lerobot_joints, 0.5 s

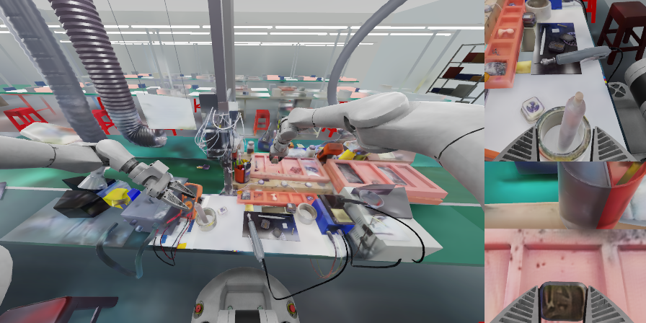R joints 46 -17 -131 -46 151 -33 -29, 774 -198 123, 48 -5 -87, -10 -99 0, 45. L joints -62 68 154 -78 -58 -32 -67, 416 253 156, -12 -72 -68, -99 13 3, 54. Base. Camera 51 25 655, 80 -1 -61, 0 -100 1
{"right_j1.pos": 46.3, "right_j2.pos": -16.9, "right_j3.pos": -130.8, "right_j4.pos": -46.0, "right_j5.pos": 150.7, "right_j6.pos": -33.0, "right_j7.pos": -29.0, "right_grip.pos": 37, "left_j1.pos": -62.3, "left_j2.pos": 67.6, "left_j3.pos": 154.5, "left_j4.pos": -78.1, "left_j5.pos": -58.5, "left_j6.pos": -32.4, "left_j7.pos": -67.5, "left_grip.pos": 45, "forward.pos": 0.0, "left.pos": 0.0, "turn_left.pos": 0.0}

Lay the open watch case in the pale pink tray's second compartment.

{"right_j1.pos": 44.4, "right_j2.pos": -15.7, "right_j3.pos": -131.0, "right_j4.pos": -43.5, "right_j5.pos": 150.2, "right_j6.pos": -33.0, "right_j7.pos": -27.8, "right_grip.pos": 48, "left_j1.pos": -62.3, "left_j2.pos": 67.6, "left_j3.pos": 154.5, "left_j4.pos": -78.1, "left_j5.pos": -58.5, "left_j6.pos": -32.4, "left_j7.pos": -67.5, "left_grip.pos": 46, "forward.pos": 0.0, "left.pos": 0.0, "turn_left.pos": 0.0}
